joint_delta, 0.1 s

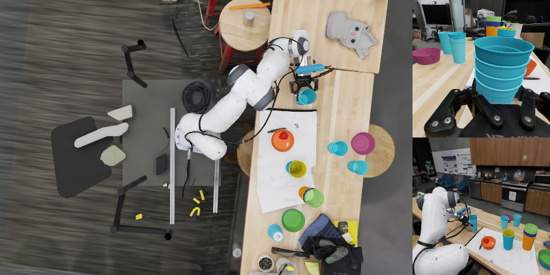R joints 46 48 -3 -90 -53 76 -35, 513 190 88, 11 -97 -20, -99 -12 1, 70. Camera 54 -4 2015, -2 0 -100, 100 0 -2

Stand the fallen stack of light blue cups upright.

R498493502491502508508460
